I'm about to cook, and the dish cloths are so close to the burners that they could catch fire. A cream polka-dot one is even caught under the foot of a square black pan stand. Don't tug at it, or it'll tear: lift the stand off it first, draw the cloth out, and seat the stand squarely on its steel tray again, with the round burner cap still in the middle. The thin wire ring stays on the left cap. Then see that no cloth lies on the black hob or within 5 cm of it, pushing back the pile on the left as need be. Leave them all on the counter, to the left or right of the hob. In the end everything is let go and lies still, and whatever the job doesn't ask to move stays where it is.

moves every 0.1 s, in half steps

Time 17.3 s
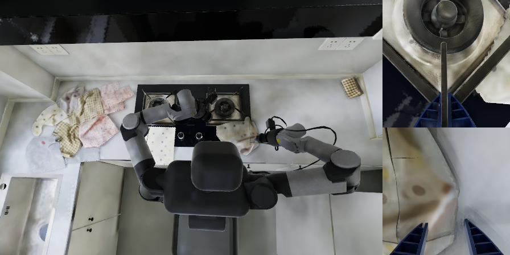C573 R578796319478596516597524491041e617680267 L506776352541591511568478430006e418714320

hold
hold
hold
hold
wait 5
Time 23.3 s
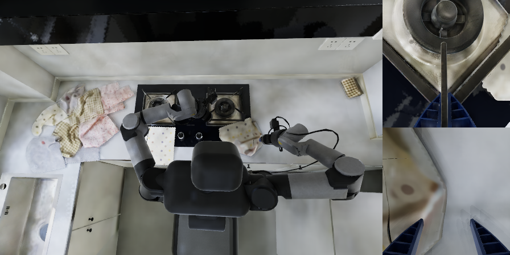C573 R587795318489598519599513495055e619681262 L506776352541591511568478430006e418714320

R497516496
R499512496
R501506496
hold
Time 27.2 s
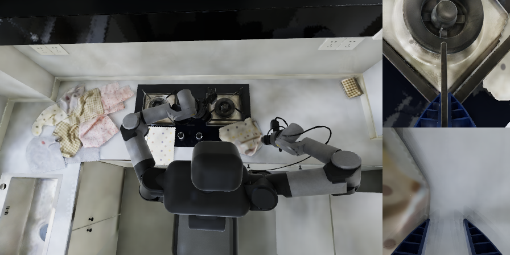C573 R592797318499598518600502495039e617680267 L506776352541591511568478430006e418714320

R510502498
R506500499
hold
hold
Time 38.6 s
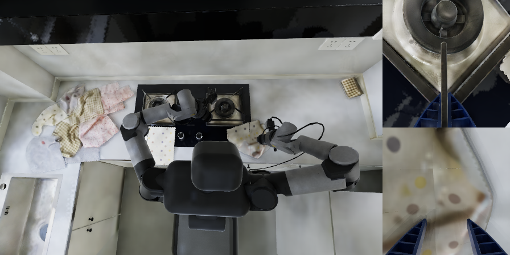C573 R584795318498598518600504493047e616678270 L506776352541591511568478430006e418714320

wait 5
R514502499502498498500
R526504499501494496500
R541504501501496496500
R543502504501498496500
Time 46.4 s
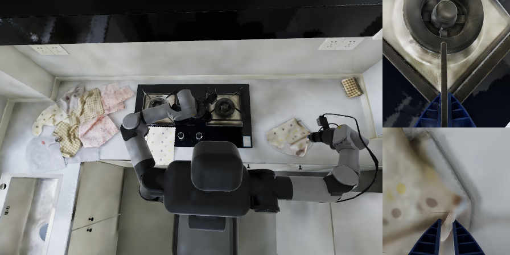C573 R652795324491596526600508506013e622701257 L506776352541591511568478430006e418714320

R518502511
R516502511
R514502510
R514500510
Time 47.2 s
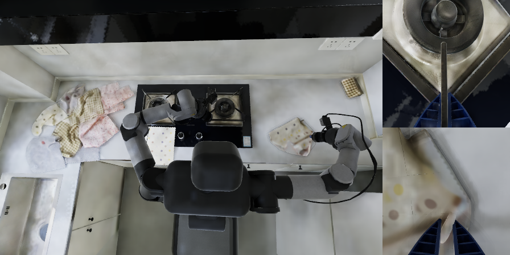C573 R656796324491596527600508505013e622707260 L506776352541591511568478430006e418714320

R501498506
R501498506
R501498506
R501498506
R501498504
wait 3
R500498500502500500533 L498514498508500499495
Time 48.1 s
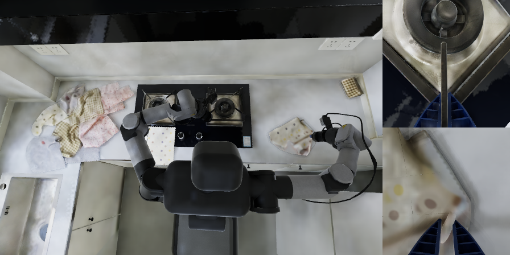C573 R656796325491596528600508505016e622706260 L506776352541590512568479430006e418714320

R500500500502500500534 L497528494518500499495
R498470498500500500526 L495532493520500500495
R496440501500500500507 L497526492516500499495
R500432500 L499522494514500499495
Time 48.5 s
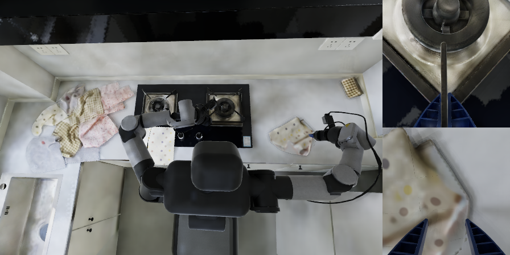C573 R656789325491595528600508505044e622701259 L506782351541588523568487428005e415717318

R487440494 L499522496514500499495
R476442492 L499522496514500499495
R475448488 L499522496514500499495
R487474486 L500512498508502499495
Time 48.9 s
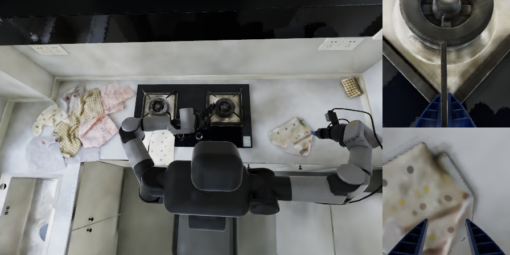C573 R652777325491595529600508505044e621688256 L506786350541586531568494427005e413720316

R485482486 L500510500506502499495
R482478491 L500510500508500499495
R481474497 L502510500508500501495
R484480499 L502508500e501524492
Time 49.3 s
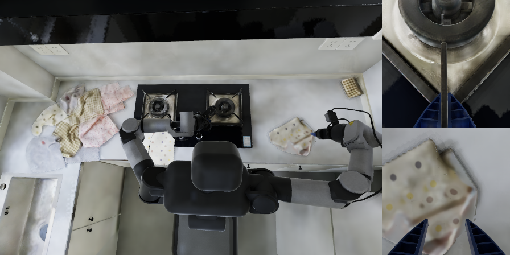C573 R650773323491596528600507505044e621688252 L505788349541584534568497426005e413723315

R486484501 L502506500504500499495e499526492
R488488500 L502506500
R490490500 L502504500504500499495
R490490500 L502504500
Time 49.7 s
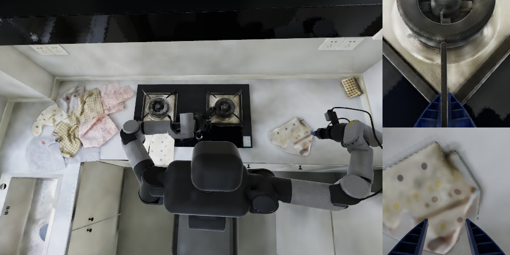C573 R648770323491596528600508505044e621689250 L506789349542583536568498426005e413726314

R492490499 L500504500504500499495
R490490500 L502504500
R494494499 Le501518494
R496498499 Le501516494
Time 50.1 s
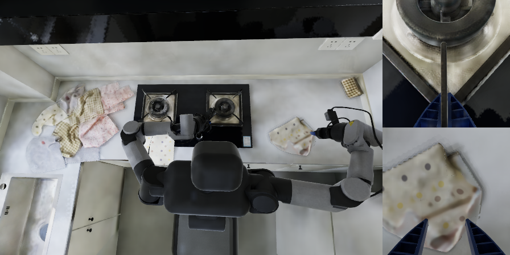C573 R647768323491596528600508505044e621689249 L505790349542583537568499426005e412727314

hold
hold
hold
hold
hold
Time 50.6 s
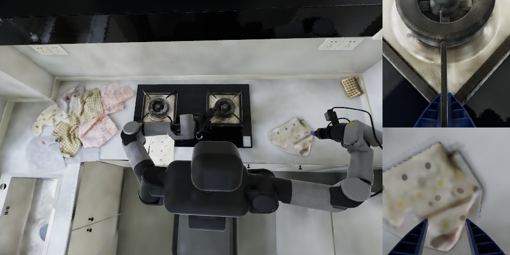C573 R647768323491596528600508505044e621689248 L506790349542583537568499426006e412728313

hold
hold
L500500500502500500540
L500500500502500500540
L498500500500500500540
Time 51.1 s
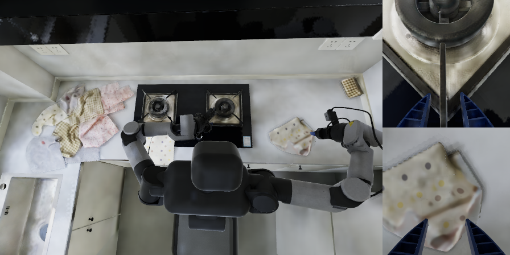C573 R647768323491596528600508505044e621689248 L506790349542582538568499426040e412729313

L498500502500500502522
L498500502500500502508
hold
hold
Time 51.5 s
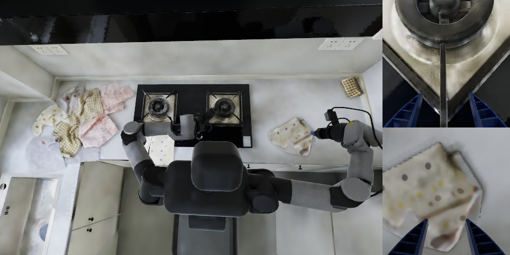C573 R647768323491596528600508505044e621689248 L506790349542583538568499426055e412727313

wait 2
L481458485
L464416472
L444408492504490497500
L425424512502482500500
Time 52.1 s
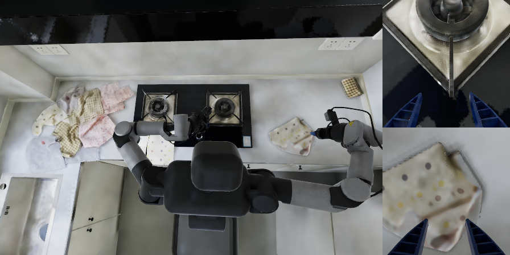C573 R647768323491596528600508505044e621689248 L497777346540583539571499429055e405720311

L423448522500480500500
L434458527502480500500e458474473
L441470521500482500500e465482474
L439472520500482500500
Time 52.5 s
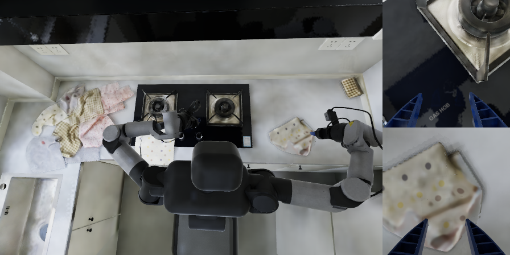C573 R647768323491596528600508505044e621689248 L483769350534583544580499440055e396713306

L434472518500480500500
L434472516500482500500
L433474510502482500500
L432476508502482500500
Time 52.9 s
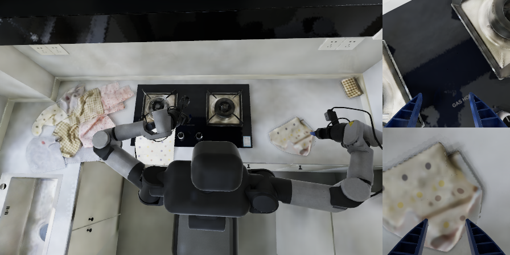C573 R647768323491596528600508505044e621689248 L470764353528583549587499451055e389707299

L434478504500482500500
L431480503500482500500
L429482499500482500500
L430484497500482500500
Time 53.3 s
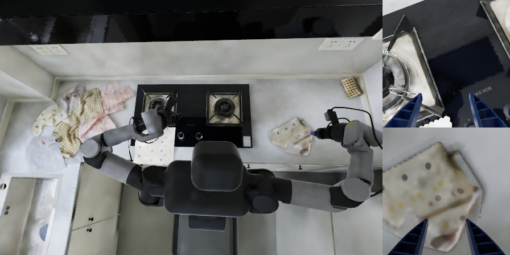C573 R647768323491596528600508505044e621689248 L455760354521583551593499462055e383699289

L430484497500482500500
L430486495500482500500e479464443
L430486495500482500500e483462442
L429486493500482500500
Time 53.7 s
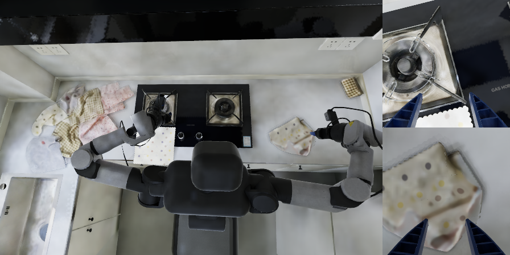C573 R647768323491596528600508505044e621689248 L441757353515583554597499474055e379691278

L426486495500482500500
L428486495498482500500
L428486495498482502500
L426486495500482502500
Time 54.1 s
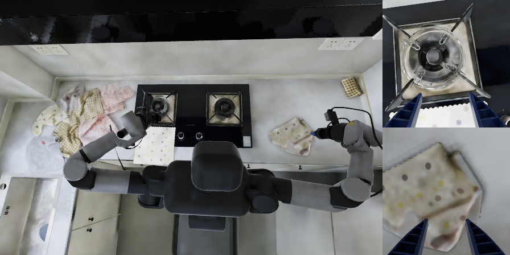C573 R647768323491596528600508505044e621689248 L429754352509583555599499485055e379680268

L428488493500482502500
L425486492500482500500
L427486491498482500500
L426486493498480502500
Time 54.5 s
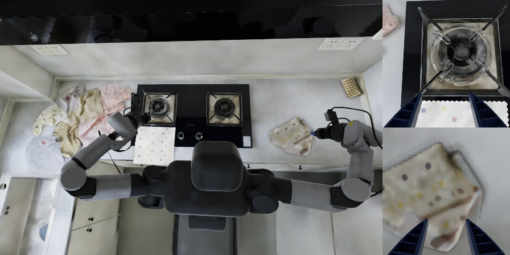C573 R647768323491596528600508505044e621689248 L413751350501584555600500499055e384669258

L429486493500482500500
L427486489500482500500
L428486487500480500500
L430486486500484500500
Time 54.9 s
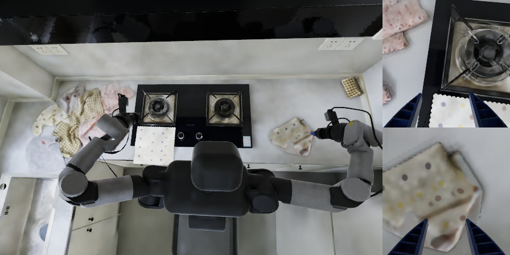C573 R647768323491596528600508505044e621689248 L398749348494584554599500511055e387664252

L430486485502488500500
L430486483502488500500e518480474
L431486480500486500500
L429486479500486502500
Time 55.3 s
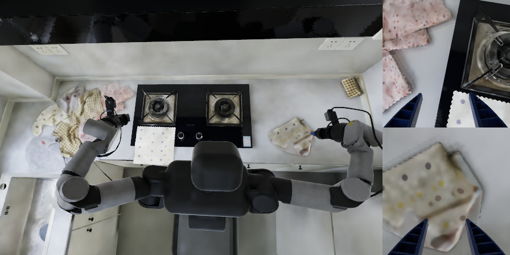C573 R647768323491596528600508505044e621689248 L384746344490584553598500519055e390661247

L431486478500488502500
L433486478500488500500
L432488476500488500500
L437488477500488500500
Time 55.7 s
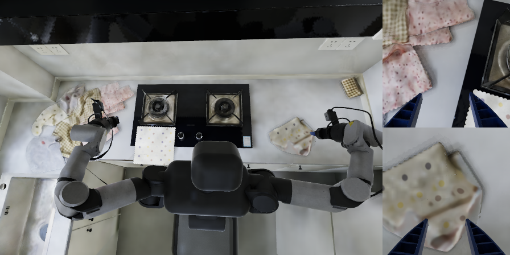C573 R647768323491596528600508505044e621689248 L371744339485584552596500527055e391661243

L459492485500492500500
L468494490502494500500
L469494487502494500500
L467492488500494500500
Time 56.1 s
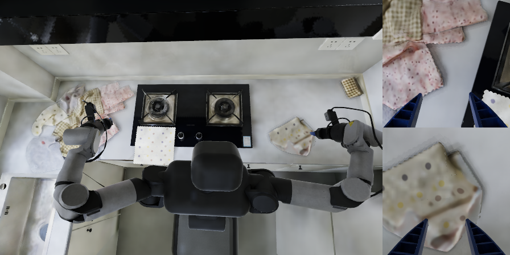C573 R647768323491596528600508505044e621689248 L365743337483584552595500531055e391661241

L474494491
L480496493500496500500
L485496495
L487496494
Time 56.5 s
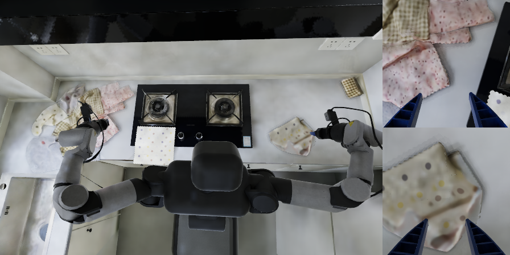C573 R647768323491596528600508505044e621689248 L360742335482584551595500533055e391662240

L487498494500496500500
L487498496
L487496494
L489498496
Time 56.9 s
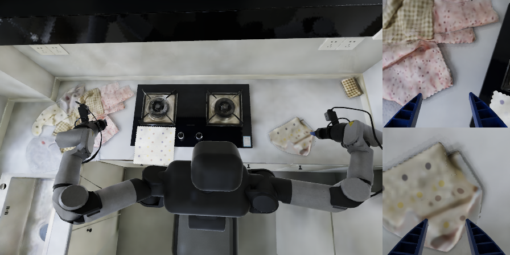C573 R647768323491596528600508505044e621689248 L358741334481584551594500534055e391662240

L496498499
hold
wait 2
L519522492498506498500
L538546485493512497500
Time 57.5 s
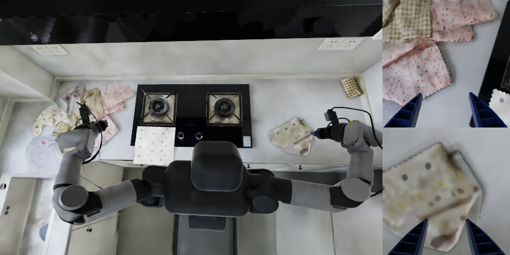C573 R647768323491596528600508505044e621689248 L360744333483585550595500532055e390662240

L541554482491514498500
L542554484490516500500
L543558482490516500500
L543556482491516498500
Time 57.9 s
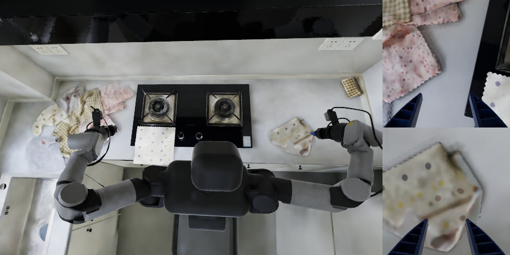C573 R647768323491596528600508505044e621689248 L368755330489588546598501521055e390663241

L543556482491514498500
L544556484489516498500
L545556481489516498500
L543554482492516499500
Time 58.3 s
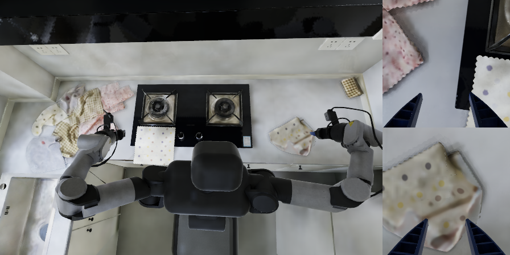C573 R647768323491596528600508505044e621689248 L377766327495591542599501510055e388664245

L545556479489516498500
L543556482489514498500
L540558484492512499500
L538560487494512499500
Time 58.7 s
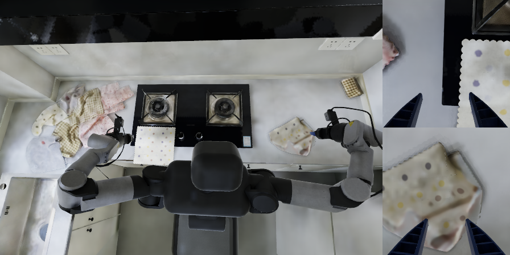C573 R647768323491596528600508505044e621689248 L385777324499593536600501501055e385667250

L534558488495510497500
L523536490496506499500
L515532491
L509532496
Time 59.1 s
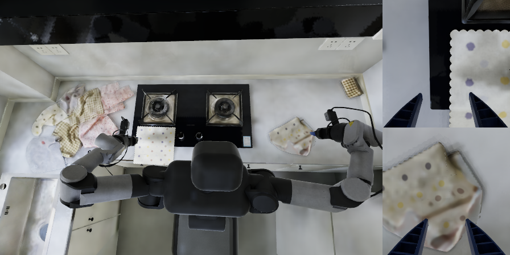C573 R647768323491596528600508505044e621689248 L389785322500594534600501498055e383670255

L513534494
L509526496
L509522496
L508518497
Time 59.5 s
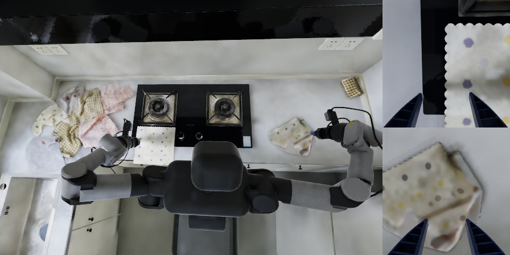C573 R647768323491596528600508505044e621689248 L390790321500594534600501498055e381673257

L508514497
L506512499
L506512501
L506514501
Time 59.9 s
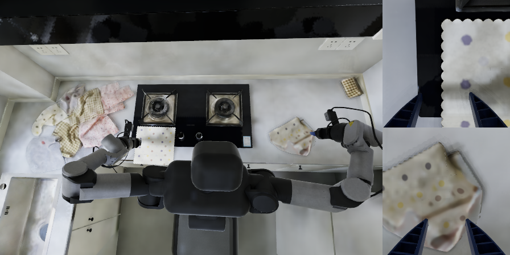C573 R647768323491596528600508505044e621689248 L391793321500594534600500498055e380675258

L504510499
L502504500
hold
hold
hold
